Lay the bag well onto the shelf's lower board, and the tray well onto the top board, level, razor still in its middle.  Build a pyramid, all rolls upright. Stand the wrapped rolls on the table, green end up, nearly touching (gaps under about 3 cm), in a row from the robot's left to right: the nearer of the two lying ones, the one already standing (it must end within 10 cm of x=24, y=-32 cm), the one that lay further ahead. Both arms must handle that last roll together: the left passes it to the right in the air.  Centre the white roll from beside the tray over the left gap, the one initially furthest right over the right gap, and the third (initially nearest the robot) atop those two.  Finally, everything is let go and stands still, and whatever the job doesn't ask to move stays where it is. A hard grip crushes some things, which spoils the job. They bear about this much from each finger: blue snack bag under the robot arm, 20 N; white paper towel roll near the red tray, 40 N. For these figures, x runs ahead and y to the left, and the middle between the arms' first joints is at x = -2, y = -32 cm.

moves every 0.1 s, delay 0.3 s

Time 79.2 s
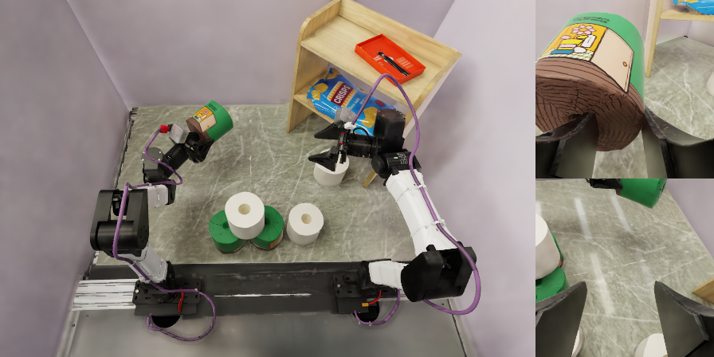C559 R532661372406516530528485595069 L456685400565487575576496435040

R491486486499490511500 L523470468502514499490
R490491485497490511500 L527469464501516499490
R493493488497492509500 L521474471502513499490
R493492489498492508500 L522475469502513499490
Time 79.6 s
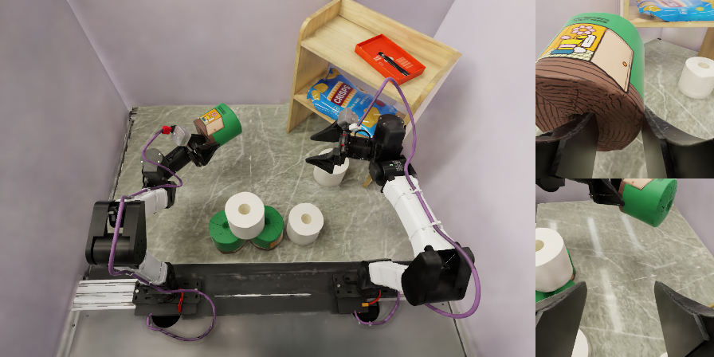C559 R530659370403506525524489596069 L463679391574486566566497425040

R492493490498492507500 L521476469501514499490
R491497490497492507500 L525473463500516499490
R493500493497493505500 L521475469501513499490
R494503495496494504500 L521475468501513499490
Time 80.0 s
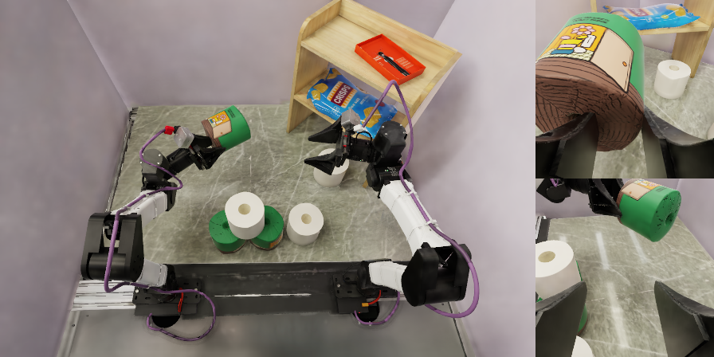C559 R528657368402498521521491597069 L469673383582485556556497417040

R494503496496495504500 L521476468501513499490
R494504496495495504500 L524476465500515499490
R494506497495495503500 L527476460501517499490
R496506498495496502500 L528477458502518499490
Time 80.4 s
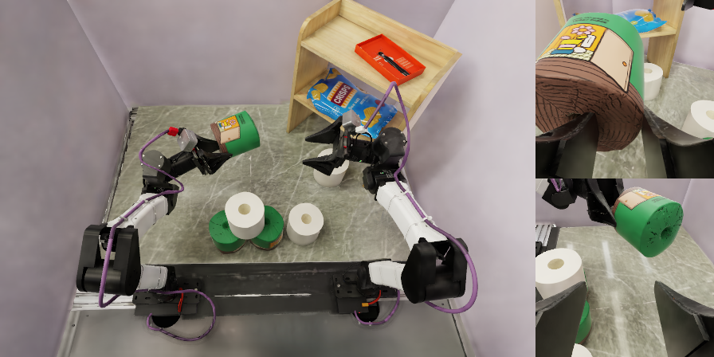C559 R527656366402493516516491598069 L476668374588484544544497410040

R497505498495497501500 L523480464502515499490
R497506497495497501500 L522484466502514499490
R498508498495497500500 L519487469501513498490
R498509499494498500500 L516489473501511498490
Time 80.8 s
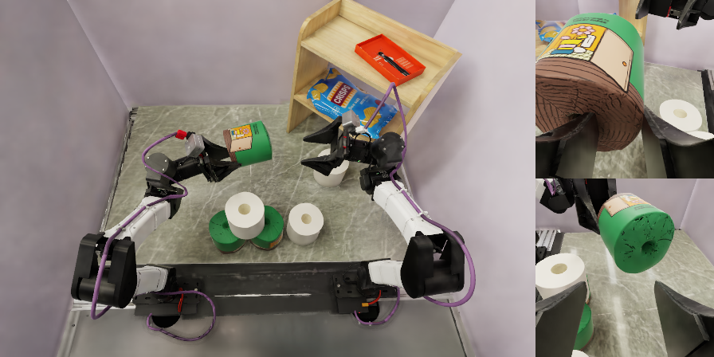C559 R526655366402489514515492599069 L485665363595484528528497404039

R499509500495498499500 L514491475502509498490
R499506500496499499500 L511493478502507499490
R499503500 L510493480503507499490
R500502500 L507492483503505499490
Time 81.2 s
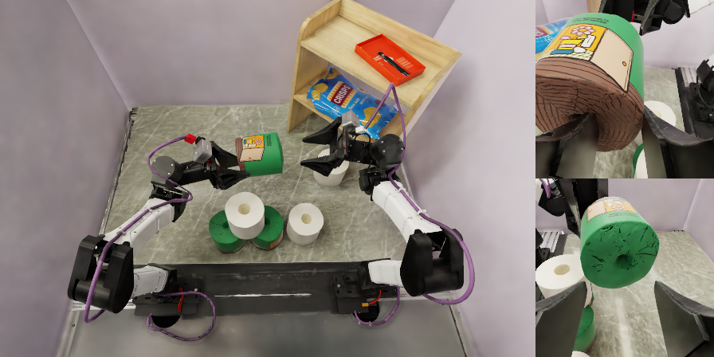C559 R525656365401489512513495599069 L491664355597483517516496401039

L506492486503504498490
L505493488502504498490
L505493488502504498490
L505493489502504498490
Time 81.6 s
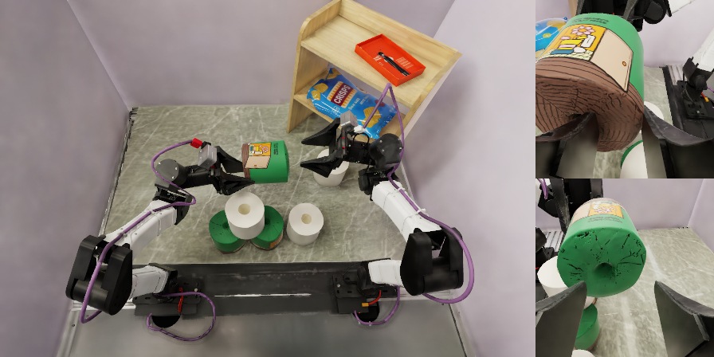C559 R525657365401490512512497599069 L494664351598484511510497401039

L505494490502503499490
R500498501 L504495491502502499490
R500498500 L503495494
R500498501 L501495496
